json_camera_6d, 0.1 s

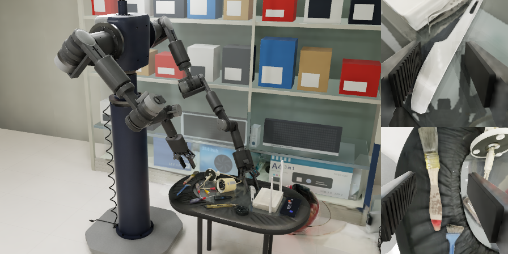R -8 196 1968, 37 77 52, 83 -2 -56, 49. L 299 297 1899, 24 90 -36, -94 12 -33, 43. Camera 947, 0 -94 -34
{"right": {"position": [-0.008, 0.196, 1.968], "rotation": [0.418, -0.642, 0.643, 0.830, -0.019, -0.558], "gripper": 0.049}, "left": {"position": [0.299, 0.297, 1.899], "rotation": [0.252, -0.412, -0.876, -0.937, 0.122, -0.327], "gripper": 0.043}}

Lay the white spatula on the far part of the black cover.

{"right": {"position": [-0.008, 0.196, 1.968], "rotation": [0.417, -0.642, 0.643, 0.830, -0.020, -0.558], "gripper": 0.050}, "left": {"position": [0.296, 0.296, 1.900], "rotation": [0.230, -0.398, -0.888, -0.949, 0.111, -0.295], "gripper": 0.037}}
